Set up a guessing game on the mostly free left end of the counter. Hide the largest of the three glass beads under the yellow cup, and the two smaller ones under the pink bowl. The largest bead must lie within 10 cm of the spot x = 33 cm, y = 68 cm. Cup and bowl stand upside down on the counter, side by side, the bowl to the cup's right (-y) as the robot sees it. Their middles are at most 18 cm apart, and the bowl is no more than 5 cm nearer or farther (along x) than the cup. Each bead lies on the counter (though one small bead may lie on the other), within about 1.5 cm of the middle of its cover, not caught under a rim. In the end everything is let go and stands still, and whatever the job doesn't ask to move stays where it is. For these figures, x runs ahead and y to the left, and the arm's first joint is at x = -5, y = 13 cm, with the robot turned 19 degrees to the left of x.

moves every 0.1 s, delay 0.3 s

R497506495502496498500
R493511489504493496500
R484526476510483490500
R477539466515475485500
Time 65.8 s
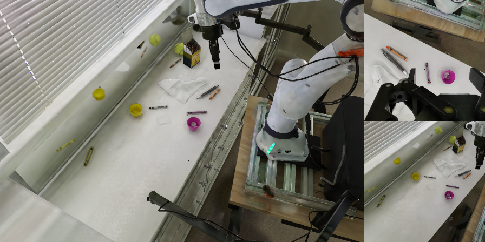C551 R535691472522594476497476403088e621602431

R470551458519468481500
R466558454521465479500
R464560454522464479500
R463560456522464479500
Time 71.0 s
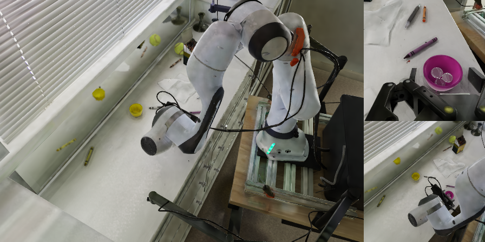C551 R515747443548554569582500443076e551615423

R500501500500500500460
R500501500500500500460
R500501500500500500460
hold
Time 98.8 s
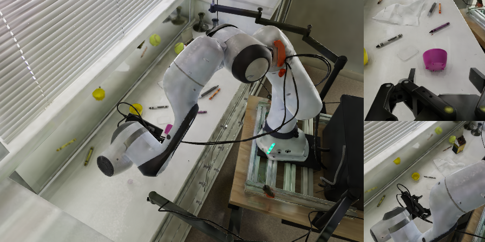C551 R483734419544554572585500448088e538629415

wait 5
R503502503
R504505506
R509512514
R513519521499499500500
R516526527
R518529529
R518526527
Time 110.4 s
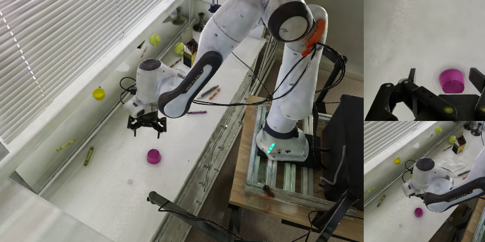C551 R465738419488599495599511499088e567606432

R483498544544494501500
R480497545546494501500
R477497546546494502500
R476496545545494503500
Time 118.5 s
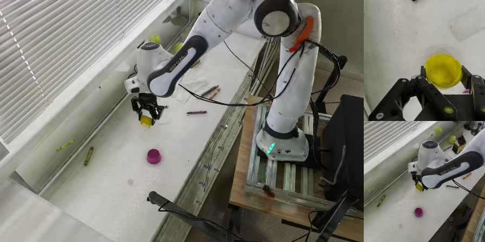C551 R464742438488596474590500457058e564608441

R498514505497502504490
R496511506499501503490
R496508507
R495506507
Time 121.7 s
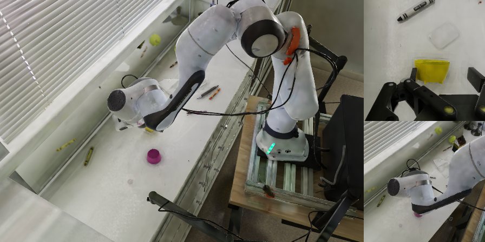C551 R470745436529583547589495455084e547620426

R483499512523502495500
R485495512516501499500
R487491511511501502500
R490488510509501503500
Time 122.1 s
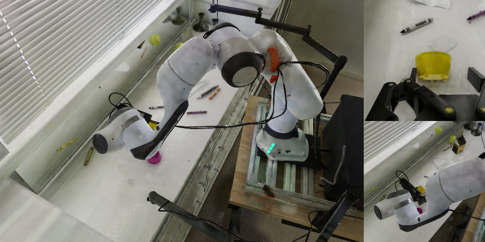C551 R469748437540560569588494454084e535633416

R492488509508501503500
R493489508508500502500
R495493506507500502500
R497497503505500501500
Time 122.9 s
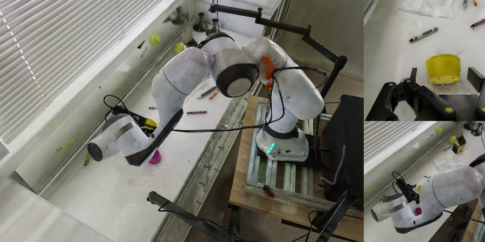C551 R466745439540554574588499452084e532638413

hold
hold
hold
hold
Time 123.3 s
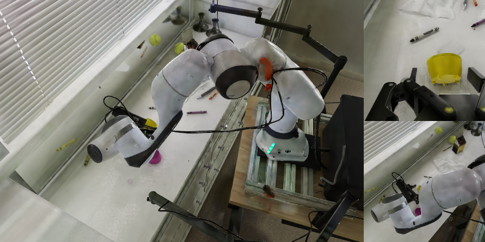C551 R465746440540553574588500452084e532639413

R502500500499500500460
R502500500499500500460
R502500500499500500460
R502500500499500500460
R502500500499500500460
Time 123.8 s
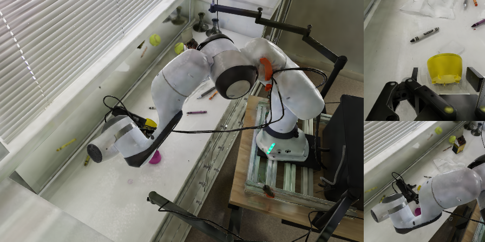C551 R465746440540553574588500452071e532639413

R502500500499500500460
R502500500499500500460
R502500500499500500460
hold
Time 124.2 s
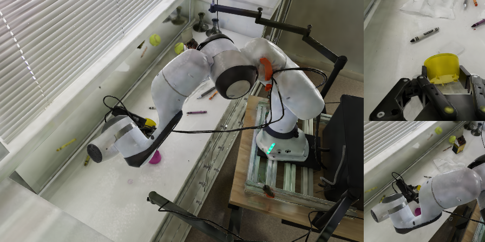C551 R465745440540553574588500452055e532639413

hold
hold
hold
R500494499
R500488499
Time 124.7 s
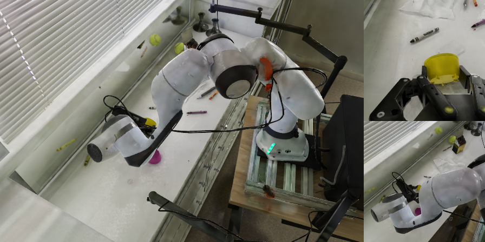C551 R466745440541553574588500452055e532639413

R499474497498499501490
R499461495496499501490
R497461482488498504490
R497465470480497506490
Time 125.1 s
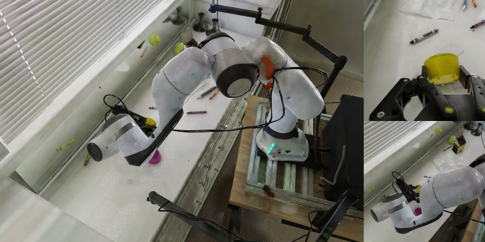C551 R466743440540554574588500452055e533636414

R495479455469496510490
R493489446462494513490
R493496442459494514490
R494498442458494514490
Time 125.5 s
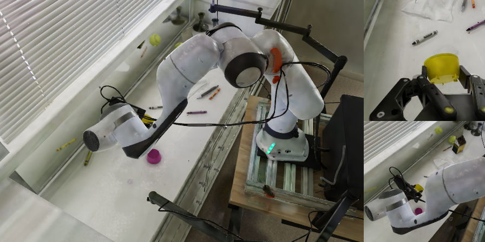C551 R463733432534568565589498455055e539628417

R494499441458493515490
R493499441458493515490
R492499441458493515490
R491499441458493515490
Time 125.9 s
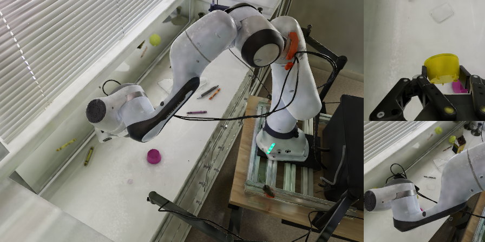C551 R459732413518593531593494463055e549617423

R490499442458493516490
R489499443459493516490
R489504450462494515490
R488510456465495514490
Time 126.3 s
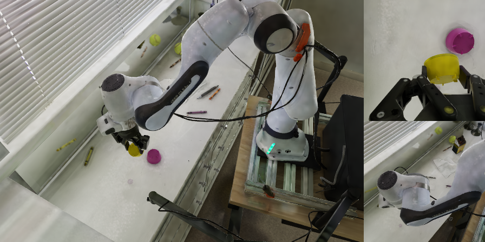C551 R456731393503599487596494472055e556612428

R488521467470497512490
R487531475473499509490
R487532483480499506490
R486527487484500504490
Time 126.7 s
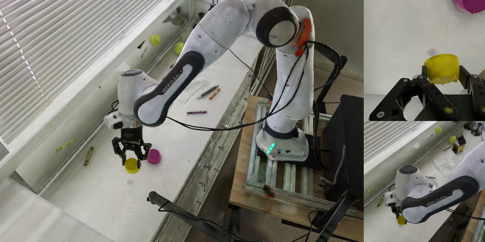C551 R455732379491587451598498478055e556612433

R485516490489500503490
R484506490493500503490
R483499491495500503490
R483497491496500503490
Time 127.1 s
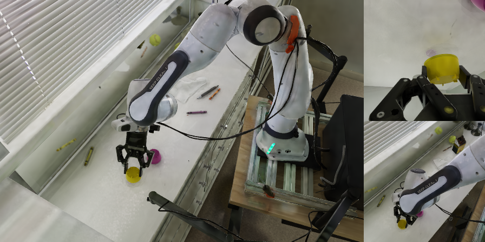C551 R456742376488578438598498479055e550616438

R484497492496501502490
R484498494496501502490
R486500496497501501490
R490501497
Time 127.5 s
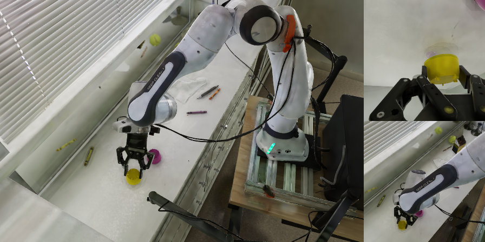C551 R455741375487576437598499479055e548617439

R495502498
R498502499
hold
R502499500
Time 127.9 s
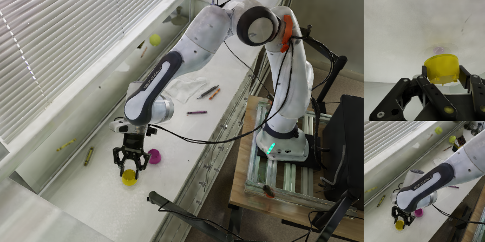C551 R452741374486575435598500479055e547619440

R502498500
R502498500
R502498500
R502498500
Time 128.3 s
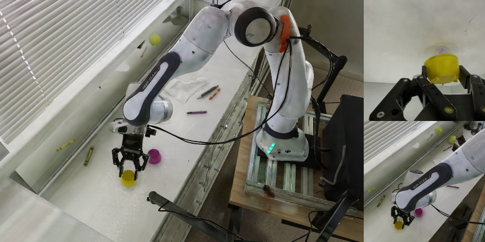C551 R451742374486574434598500479055e546619440

R502498500
R502498501
R502499501
R502499502
R503500502
R503501502
R503501501
R503501501
R503501500
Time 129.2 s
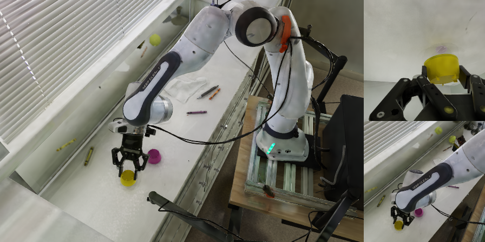C551 R451741374486574435598500479055e546619440

R503500500
hold
hold
hold
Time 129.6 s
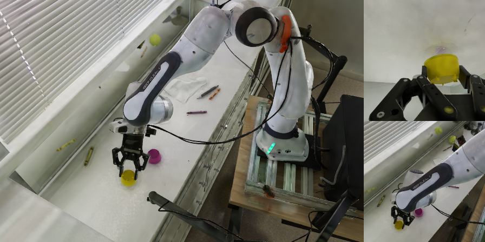C551 R452742374486575435598500479055e546619440

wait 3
R499502500
R499505501500500498490
R499510503500499497490
R498515504500499495490
R497517503500499496490
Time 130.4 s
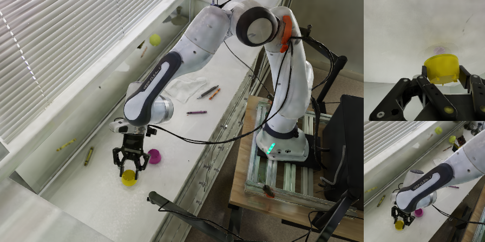C551 R452742374486575435598499478055e547619439

R494519502500499497490
R493517499
R492514498
R491511498
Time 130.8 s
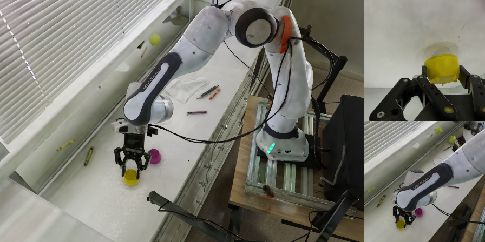C551 R454744376489575435597495478055e546619439

R490508498
R490507498
R491507498
R491507498
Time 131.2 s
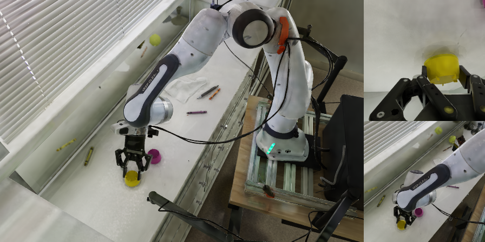C551 R454746376490575435597494478055e545621440

R492506498
R494505499
R496503500
R498501500
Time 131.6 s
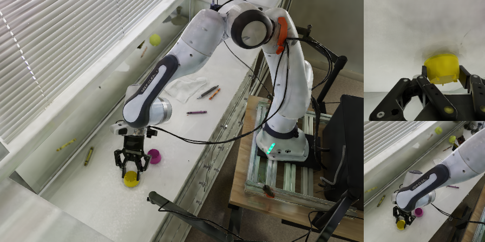C551 R452747375490575435598495479055e544622440

hold
hold
hold
hold
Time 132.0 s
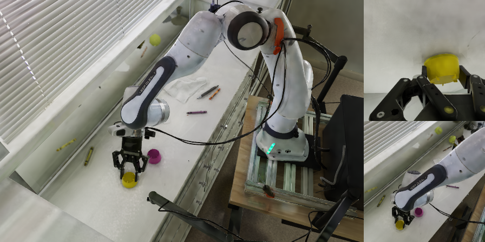C551 R451748375490575434598494479055e542623441

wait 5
R501499501501500500525
R501499501501500500525
R501499501501500500525
R501499501500500500519
R501493501500500500510
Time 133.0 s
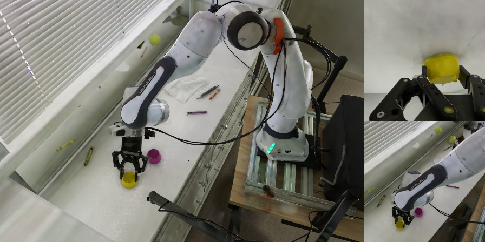C551 R451748375490575435598494479061e542623441

R502487501
R503470505504500500500
R505456509507499499500
R510443519515499498500
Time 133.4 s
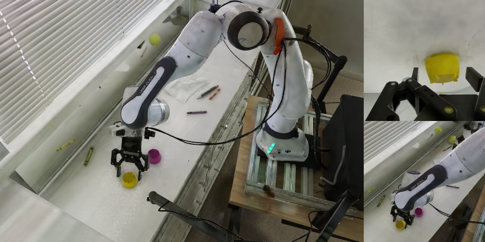C551 R451747375490575435598495479080e544622440

R515436528522499498500
R517444529522499498500
R518456525519499498500
R517476517512499497500
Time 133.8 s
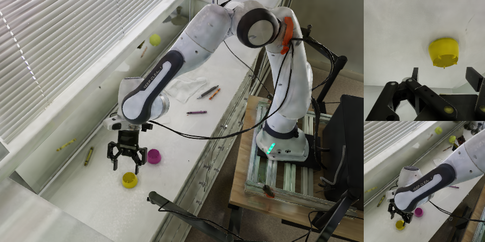C551 R449734379490583445598498479080e551616436

R514493512506500497500
R511504507502500497500
R508508505500499497500
R507508503500499497500
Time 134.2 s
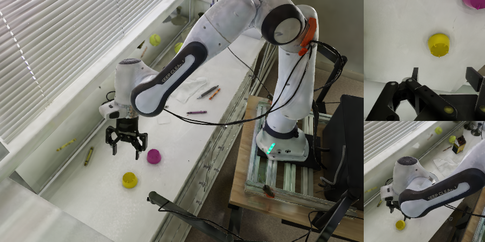C551 R451721384489590459598502478080e561609432

R505506502
R504504500
R502503500
hold
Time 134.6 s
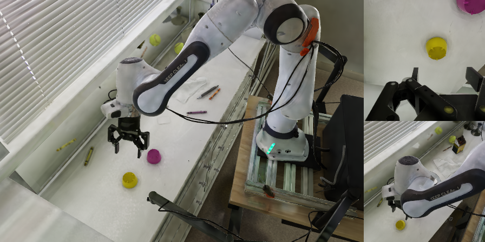C551 R453722386490591459598501478080e562608431

hold
hold
hold
R498500499
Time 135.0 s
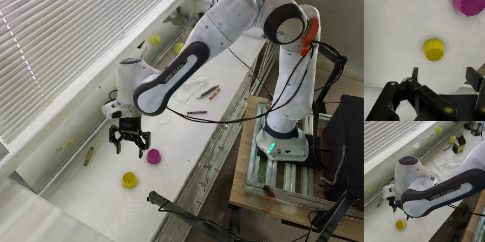C551 R454723386492591459598499478080e562608432

R498499499
R498499499
R498499499
R498499499
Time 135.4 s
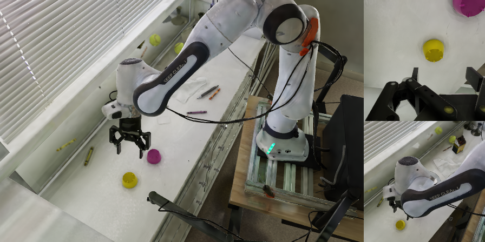C551 R454723386492591459598499479080e562608432

R498499499
R498499499
hold
hold
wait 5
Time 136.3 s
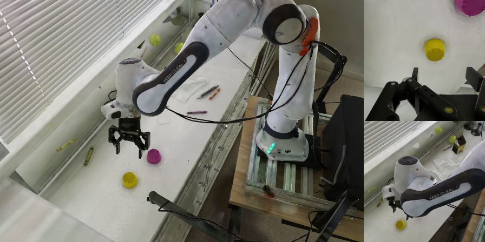C551 R453723386492591459598500479080e562608432

hold
hold
hold
hold
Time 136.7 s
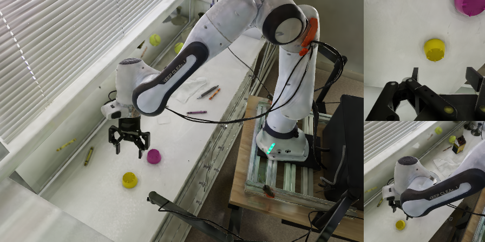C551 R453723386492591459598499479080e561608432

done
